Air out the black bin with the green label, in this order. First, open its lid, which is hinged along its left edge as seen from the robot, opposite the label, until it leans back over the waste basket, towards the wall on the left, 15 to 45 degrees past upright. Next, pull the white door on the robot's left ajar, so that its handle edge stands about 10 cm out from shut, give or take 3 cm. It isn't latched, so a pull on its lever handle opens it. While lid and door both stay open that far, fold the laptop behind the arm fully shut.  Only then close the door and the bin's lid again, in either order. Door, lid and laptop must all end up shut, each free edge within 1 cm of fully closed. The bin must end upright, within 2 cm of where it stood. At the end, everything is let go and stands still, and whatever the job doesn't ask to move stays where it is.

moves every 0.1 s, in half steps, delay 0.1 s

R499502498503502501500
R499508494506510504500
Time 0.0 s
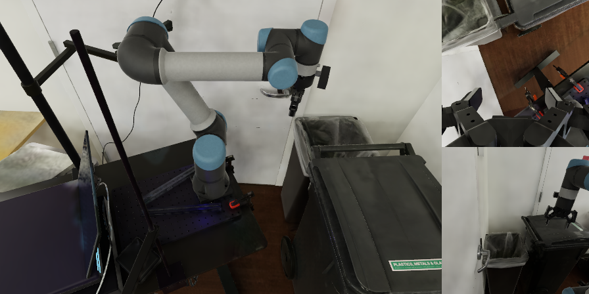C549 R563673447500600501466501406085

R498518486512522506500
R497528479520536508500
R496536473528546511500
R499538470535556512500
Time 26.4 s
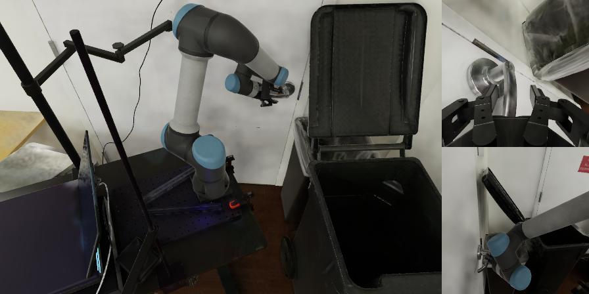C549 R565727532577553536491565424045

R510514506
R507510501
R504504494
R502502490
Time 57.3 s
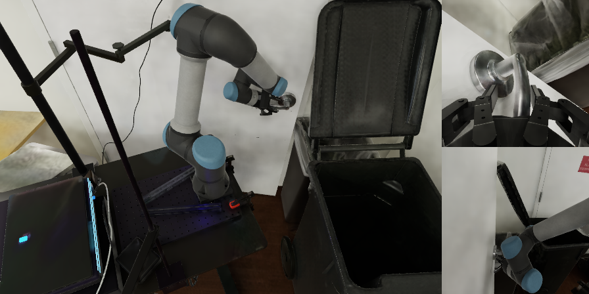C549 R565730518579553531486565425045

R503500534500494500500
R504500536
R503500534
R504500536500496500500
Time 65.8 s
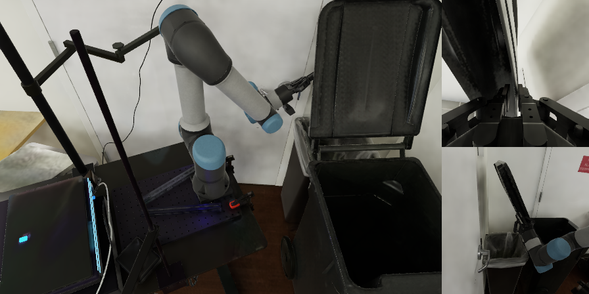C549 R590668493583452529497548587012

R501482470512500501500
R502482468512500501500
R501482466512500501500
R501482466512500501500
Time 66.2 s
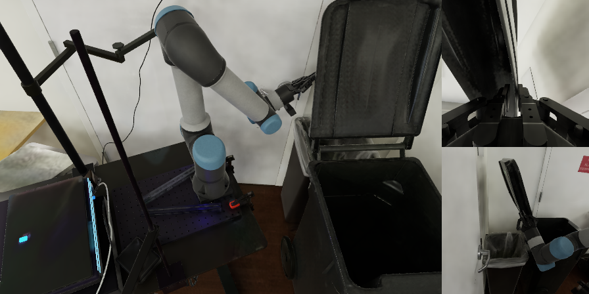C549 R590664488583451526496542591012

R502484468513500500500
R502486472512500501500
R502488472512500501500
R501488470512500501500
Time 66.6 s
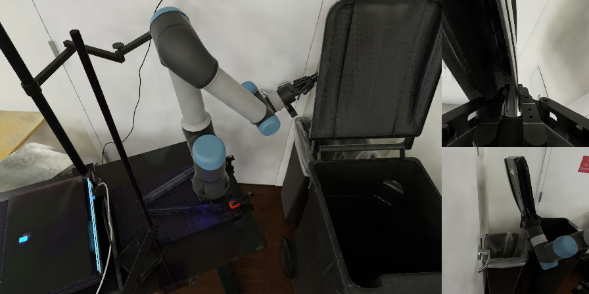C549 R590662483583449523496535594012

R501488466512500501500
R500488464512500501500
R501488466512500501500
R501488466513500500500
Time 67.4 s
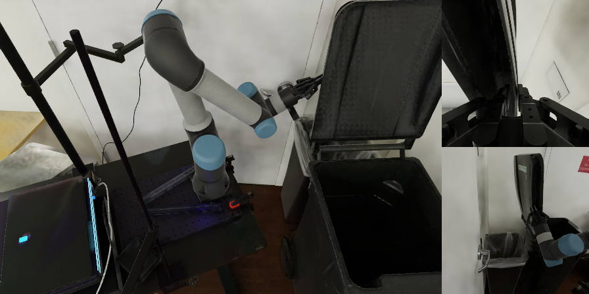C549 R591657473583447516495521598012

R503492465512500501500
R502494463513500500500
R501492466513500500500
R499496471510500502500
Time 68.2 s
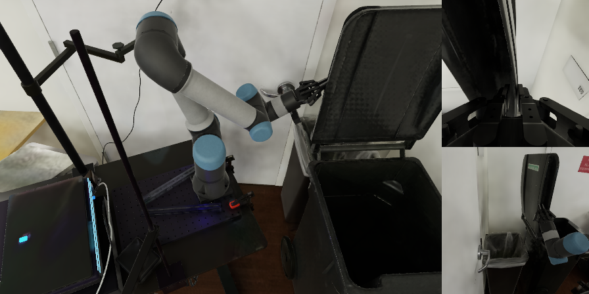C549 R592654462584446509494507600012

R500498464513500500500
R500498464512500501500
R500498473510500502500
R500500473510500502500
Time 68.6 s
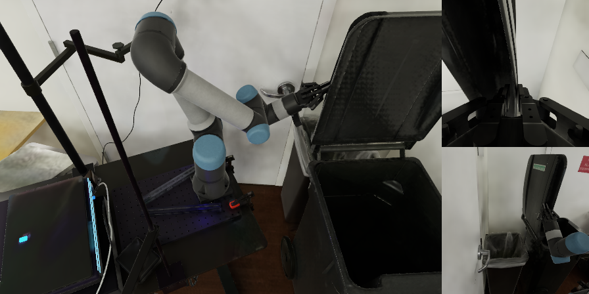C549 R592653455584445505494499600012

R502502472512500501500
R503500465513502500500
R503502465513502500500
R500500464512500501500
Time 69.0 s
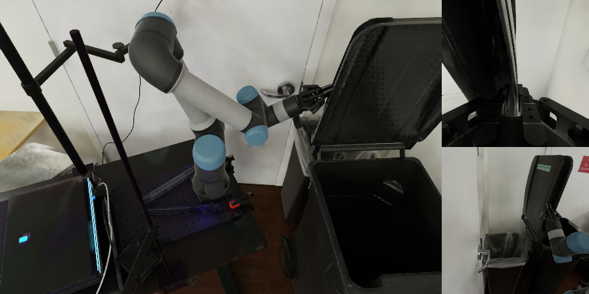C549 R592653450584445500494492600012

R500502464512500501500
R500502473509500500500
R501504475510500502500
R502504472512500501500
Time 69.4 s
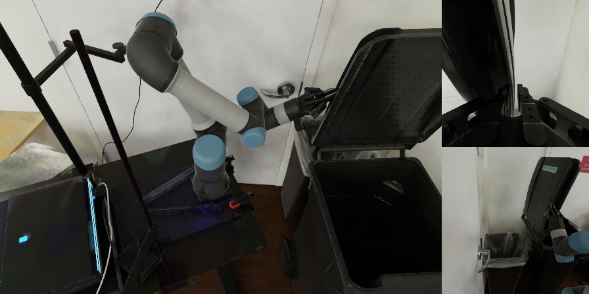C549 R593653445584445497494486599012

R501506466514500502500
R501506466513500500500
R500506464512500501500
R501506466512500501500
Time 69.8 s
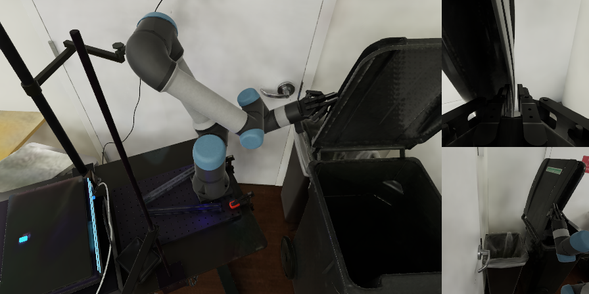C549 R593653439584446493494478597012

R501506475510500502500
R501506475510500502500
R500508473510500502500
R501510466513500500500
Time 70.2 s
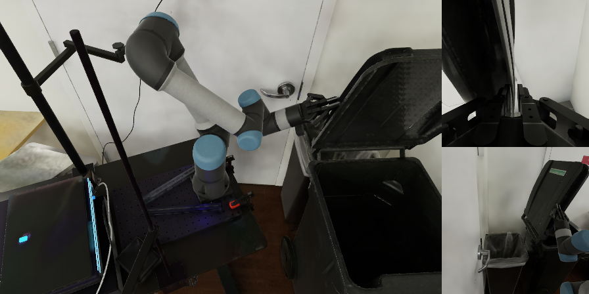C549 R593654434584447489495471596012

R502510468513500500500
R502510468513500500500
R501510466512500501500
R501510475510500502500
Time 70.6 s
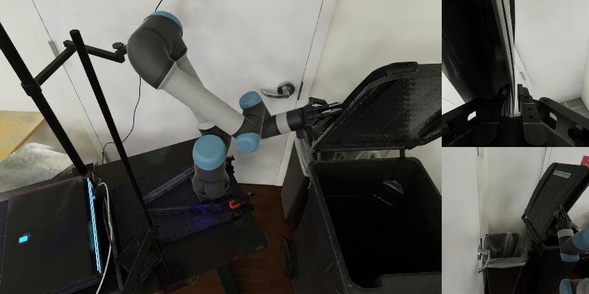C549 R594655428584448485495464593012

R501510475510500502500
R501512475512500501500
R500512469512498501500
R500512469512498501500
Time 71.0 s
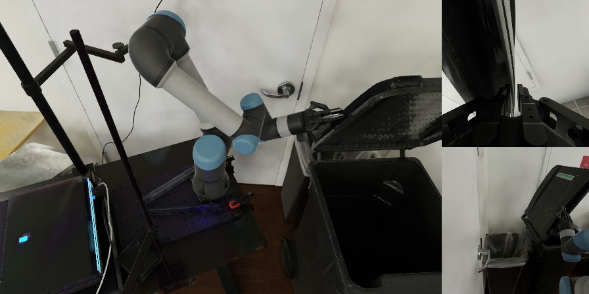C549 R594657424585450482495458591012

R502514468512500501500
R503514470513500500500
R502512477511500499500
R500512478509498500500
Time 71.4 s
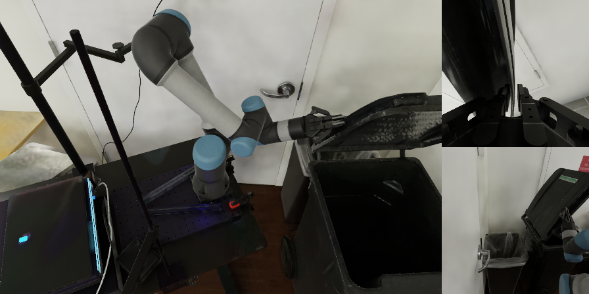C549 R594659417585452478495451587012

R501514475510500502500
R501518470512500503500
R501518470514500502500
R501518470513498500500
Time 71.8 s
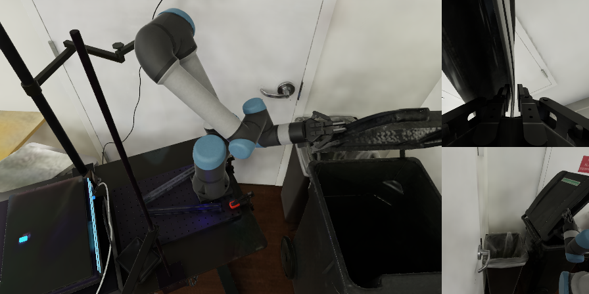C549 R594661413585454475495445583012

R503518470513498500500
R502514477509500500500
R502516477510500502500
R500518478510500502500
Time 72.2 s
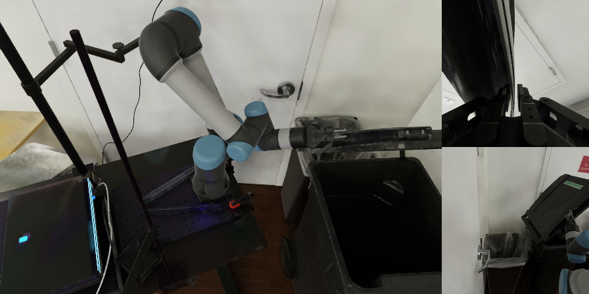C549 R595664408585456472495439579012

R502522472513498500500
R501522475513500500500
R503522474513500500500
R501520475512500503500
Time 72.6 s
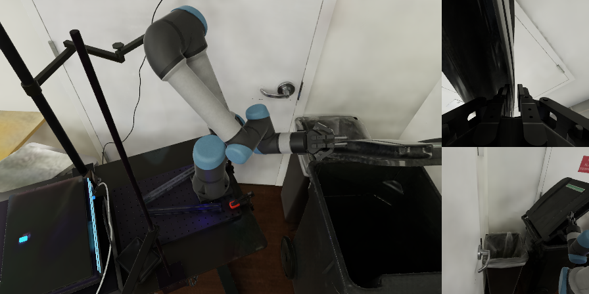C549 R595667403585458468495433574012

R503516479510498502500
R501518479510498502500
R501520479511500499500
R502522477512500501500
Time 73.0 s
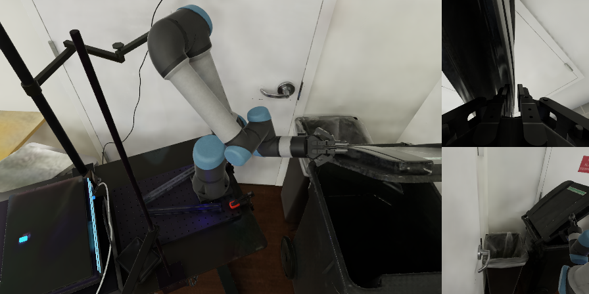C549 R595670399586462466495428569012

R502522477512500501500
R502524477512498503500
R501524475513500500500
R501518484509500500500
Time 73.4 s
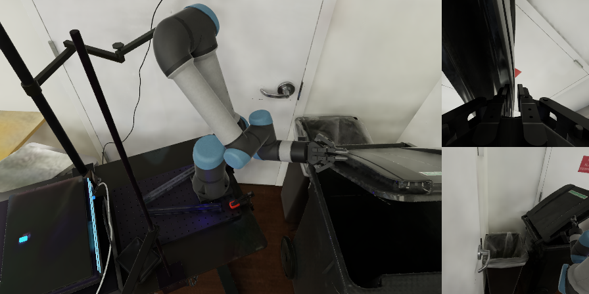C549 R596674395586464463496424565012

R501518484509500500500
R501520484510500502500
R503526479514500502500
R503526479514500502500
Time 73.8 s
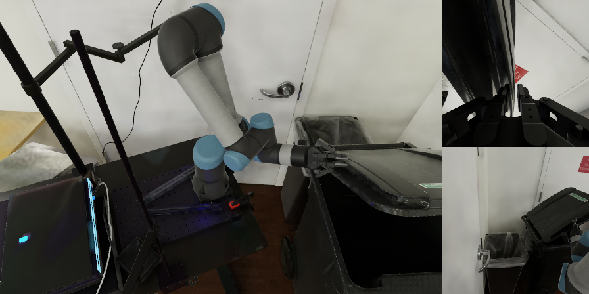C549 R596678391586468460497419559012

R503526479514498502500
R503524479512498503500
R501526479512500503500
R502526481512500503500
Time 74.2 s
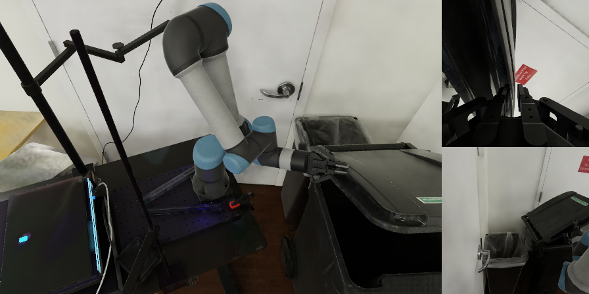C549 R596683387587473458498414551012

R502528481514500502500
R502528481514500502500
R502528481514500502500
R503524483512500503500
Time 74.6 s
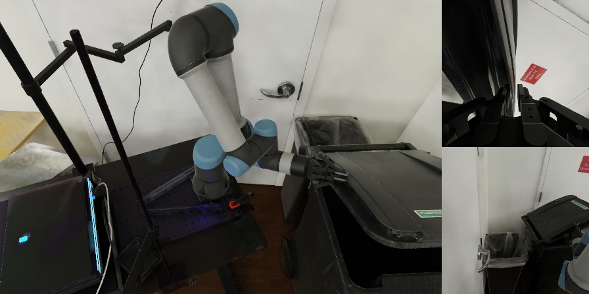C549 R596687384587477456499411545012

R504526485512500503500
R504526485512500503500
R504528485514500502500
R503526483514500502500
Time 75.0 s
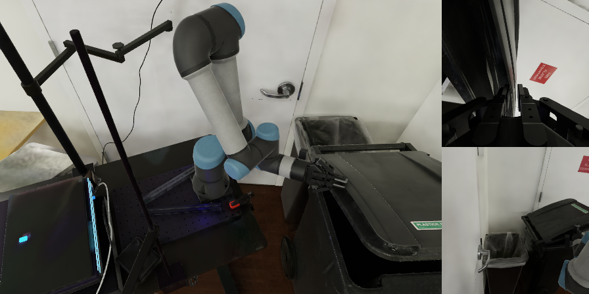C549 R596692381587483454501407537012

R503528483514500502500
R504524485510498502500
R505524487511500504500
R503524488512500503500
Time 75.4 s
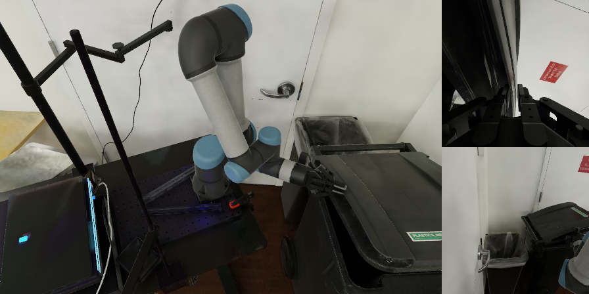C549 R597698378587489453503404528012

R503528488514500502500
R503528488514498502500
R503530488512500503500
R504522489511500504500
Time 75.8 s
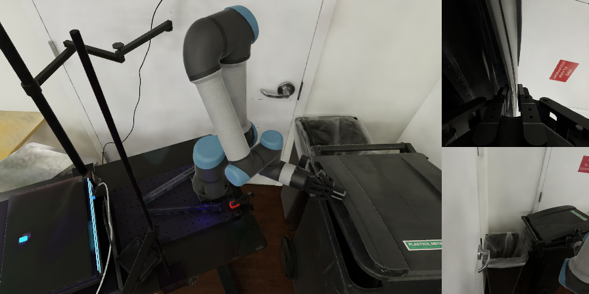C549 R597704376587495452505402520012

R502524490510500502500
R503524492512498503500
R504530489514500502500
R504530489515500504500
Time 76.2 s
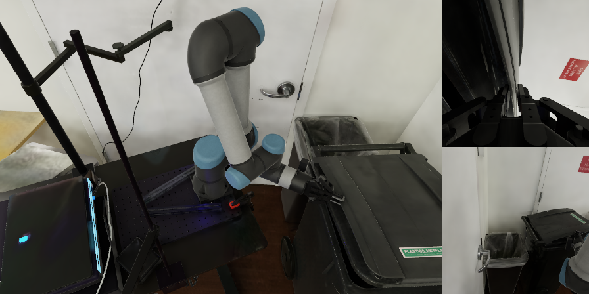C549 R597709374588500452507401512012

R504530489514500502500
R503522492510498502500
R503522492510498502500
R503524492511500504500
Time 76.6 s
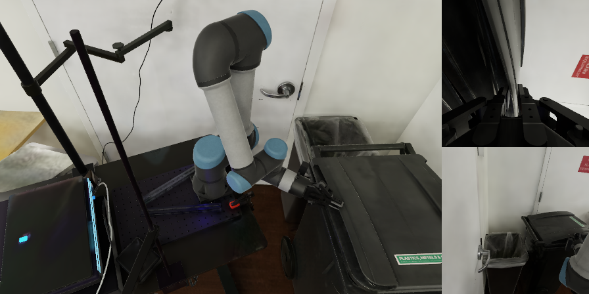C549 R597714373587506452509401504012

R504520494510500502500
R502516495507500501500
R502514495507500501500
R502514495507500501500
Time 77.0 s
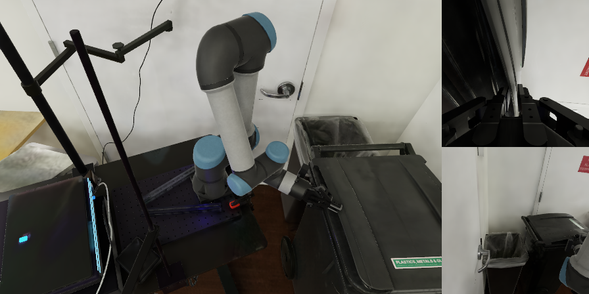C549 R597718372587511453511401498012

R503512496505500502500
R503506496504500500506
R503502496504500500506
R499498494503498501512
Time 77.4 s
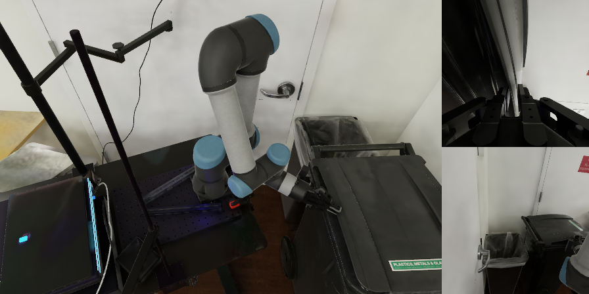C549 R597721372587514453512401494015

R495496494500498500506
R485496487500496500505
R479498484
R473498480500496500500
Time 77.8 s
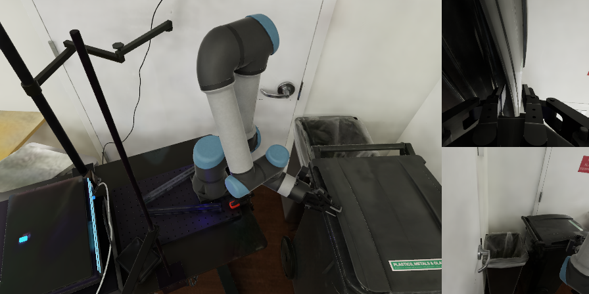C549 R596720370588514455512401494024

R473500482500496500500
R473500482500494500500
R472494484
R472486489
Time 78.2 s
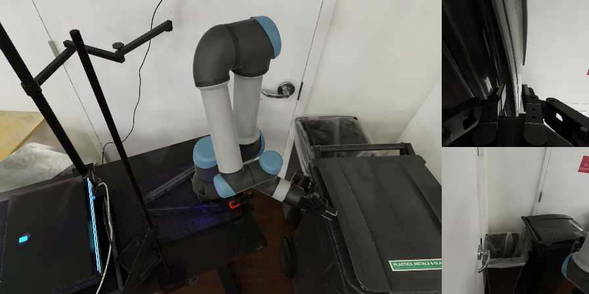C549 R592720367589514457512401494024

R473482491501498502500
R481488493
R488482493500498500526
R493476495500498500526
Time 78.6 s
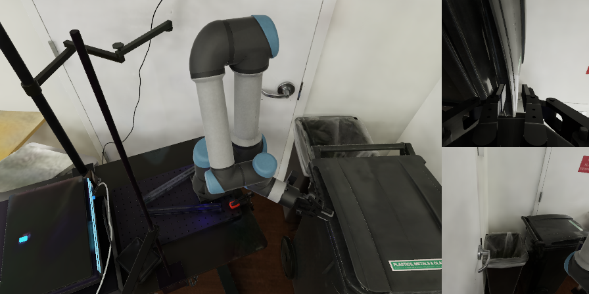C549 R587717365590514459513401494025

R491468491500498500524
R494470492500498500512
R496470491497500499536
R498470492498500501535
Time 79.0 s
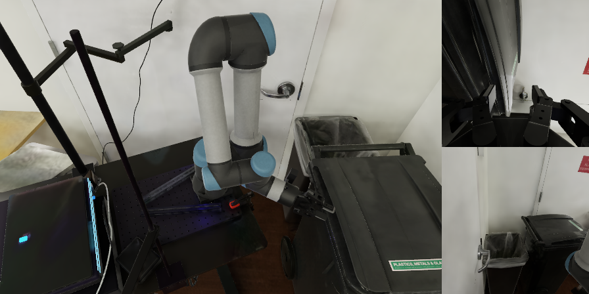C549 R586712364590514460513401494051

R498468492500498500533
R498468492500498500521
R499480494500498500509
R501492497
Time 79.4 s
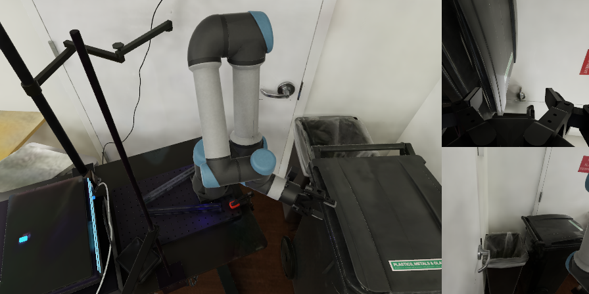C549 R586707363591514460513401494085

hold
hold
hold
hold
